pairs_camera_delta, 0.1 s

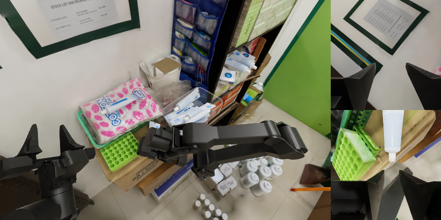R -41 179 615, -48 40 78, 87 36 35, 27. L -274 47 373, -31 -91 26, 42 11 90, 56. Camera 663, 0 -61 -79

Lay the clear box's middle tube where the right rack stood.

done
